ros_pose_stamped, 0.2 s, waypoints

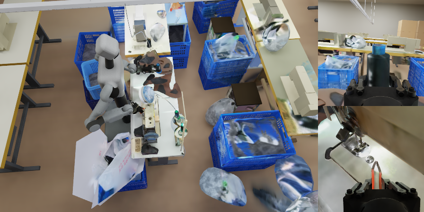R 242 -139 31, 45 39 -81, 66 -75 1, 25. L 427 255 191, 99 4 -12, 5 -100 8, 51. Camera 350 -1190 2148, 2 45 -89, 100 -7 -1
right_pose: {position: {x: 0.2415, y: -0.1393, z: 0.0305}, orientation: {x: -0.888, y: -0.337, z: -0.293, w: 0.106}}
right_gripper: {position: 0.0249}
left_pose: {position: {x: 0.4268, y: 0.2549, z: 0.1911}, orientation: {x: 0.748, y: 0.045, z: 0.662, w: 0.011}}
left_gripper: {position: 0.0512}

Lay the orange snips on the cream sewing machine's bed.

right_pose: {position: {x: 0.2555, y: -0.1275, z: 0.0206}, orientation: {x: -0.889, y: -0.333, z: -0.296, w: 0.109}}
right_gripper: {position: 0.0000}
left_pose: {position: {x: 0.4573, y: 0.1919, z: 0.2127}, orientation: {x: 0.740, y: -0.018, z: 0.668, w: 0.073}}
left_gripper: {position: 0.0104}
